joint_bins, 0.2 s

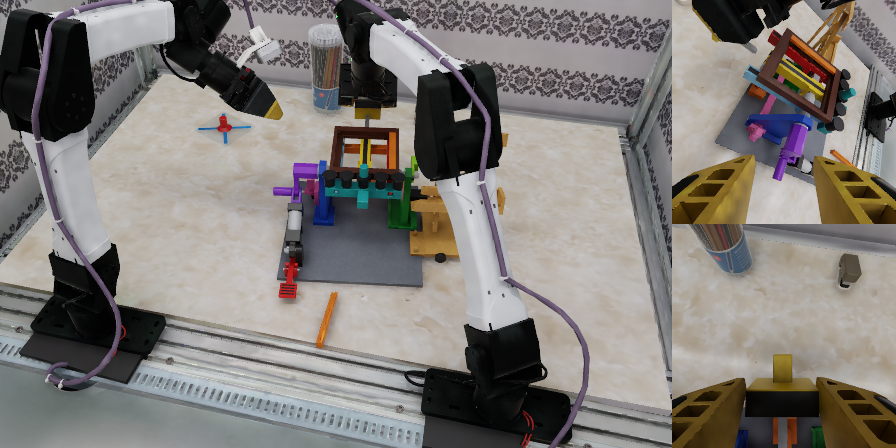R joints 33 132 128 -54 13 20, 495 -24 154, 54 8 -84, 15 -99 1, 50. L joints -8 99 85 -56 50 30, 348 112 207, 8 -78 -62, -77 -44 46, 41. Camera -433 -181 755, 69 17 -70, 23 -97 -1

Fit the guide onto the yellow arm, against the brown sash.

128 128 128 128 128 128 22 128 128 128 128 128 128 111
